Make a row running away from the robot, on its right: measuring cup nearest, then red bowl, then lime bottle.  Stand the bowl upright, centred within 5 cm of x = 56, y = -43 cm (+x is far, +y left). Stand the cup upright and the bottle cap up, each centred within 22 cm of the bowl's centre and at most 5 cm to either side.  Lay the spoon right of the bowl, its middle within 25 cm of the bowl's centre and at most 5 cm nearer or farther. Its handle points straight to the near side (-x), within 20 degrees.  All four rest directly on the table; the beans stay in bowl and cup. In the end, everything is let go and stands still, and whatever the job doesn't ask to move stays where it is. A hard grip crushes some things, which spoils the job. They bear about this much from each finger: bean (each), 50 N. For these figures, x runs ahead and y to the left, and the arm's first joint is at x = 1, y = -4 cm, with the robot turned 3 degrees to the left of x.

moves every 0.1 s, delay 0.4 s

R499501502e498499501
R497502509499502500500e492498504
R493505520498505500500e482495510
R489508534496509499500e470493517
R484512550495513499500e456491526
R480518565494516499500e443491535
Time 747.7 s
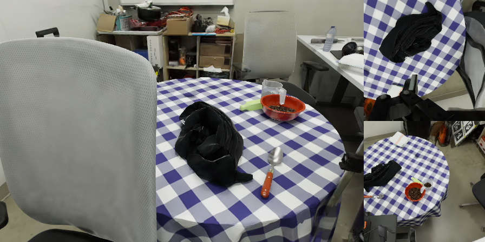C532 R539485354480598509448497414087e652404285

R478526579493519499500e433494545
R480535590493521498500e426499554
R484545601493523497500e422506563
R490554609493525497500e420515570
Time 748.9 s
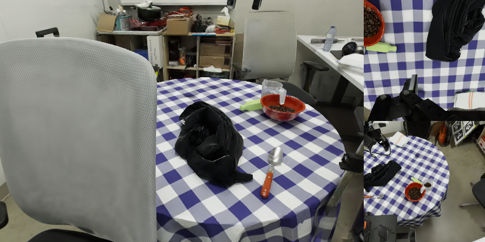C532 R546523420492600501410494457087e610413326

R535568566500515495500e478557551
R537567560501515495500e483560547
R545571560502516494500e487564546
R551574556502515494500e492567544
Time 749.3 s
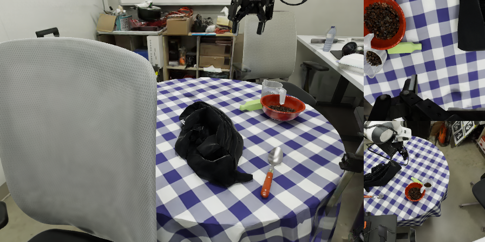C532 R560544441499600500403499475087e603424340

R549570549502513494500e495565539
R541560540502510495500e498558532
R529545532502508496500e499548524
R515528525502506498500e499534515
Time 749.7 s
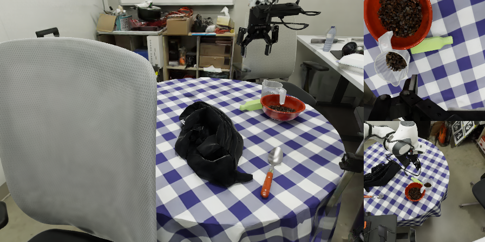C532 R575565454505600499401505489087e599440353

R504513519502504500500e498521508
R497502515502502501500
R495497511
R496496509
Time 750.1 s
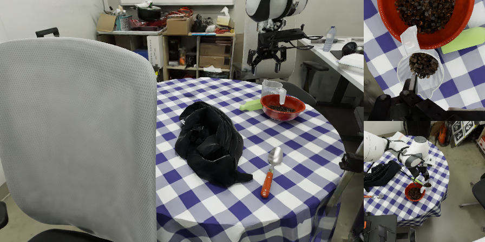C532 R589583461511599498401511498087e599453362

R497497507
R498498506
R499499505
R499500503
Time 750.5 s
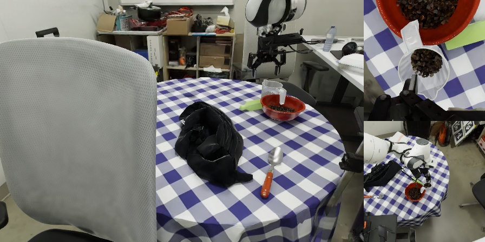C532 R589583463510599499401510498087e599456363

hold
hold
hold
hold
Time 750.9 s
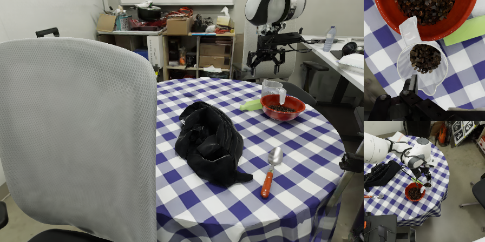C532 R588583465510600500400510499087e599457363

hold
hold
hold
hold
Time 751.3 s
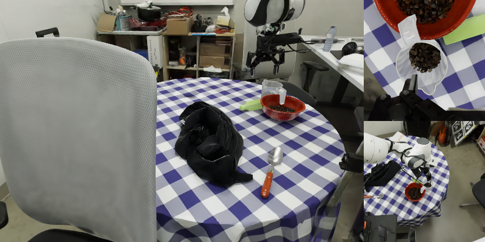C532 R588583465510600500401510499087e599457363

R501510500500500500460
R502521501500500500460
R502529501500500500460
R503533503501500500467
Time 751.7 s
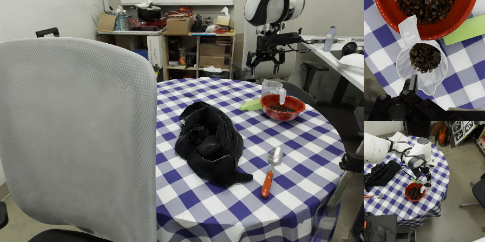C532 R588583465510599500401510499087e599458363

R502529505502500500476
R501524508502500501485
R500514508503500501494
R499507509503500502500
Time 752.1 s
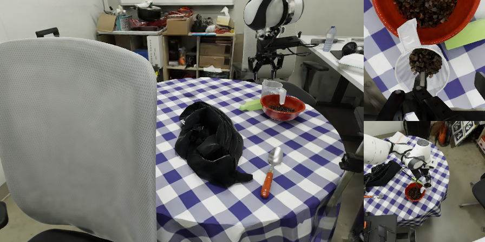C532 R589588463511599498401511499057e598461364

R498503508503500502460
R498502508503501502460
R498502507502501502461
R499502506502500502470
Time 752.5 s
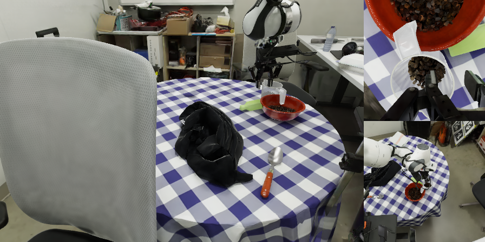C532 R590594463512599498401512499042e598465365

R499503505502500502479
R499503503501500502488
R499502501
R499502500
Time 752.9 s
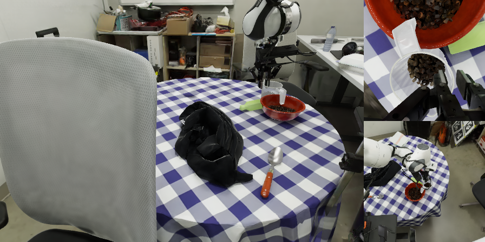C532 R590594464512599499401512499012e598465365

R499502500
R499502499
R499502499
R499502499
